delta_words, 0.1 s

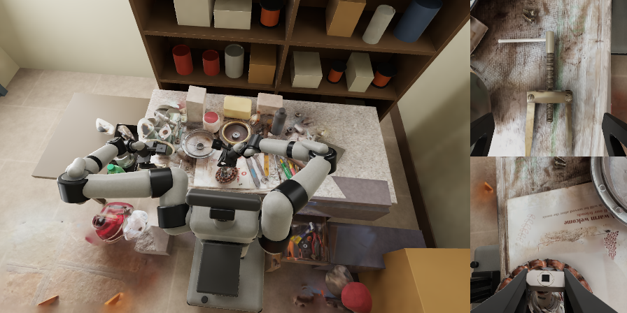R -55 1063 545, -63 77 -6, 15 20 97, 26. L -347 1056 549, 37 93 -1, -7 2 -100, 82. Camera 1178, 1 88 48, 100 -2 0

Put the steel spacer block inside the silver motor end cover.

R left 2 up 3 tipleft 1 close 26 L right 0 tipaway 0 open 1
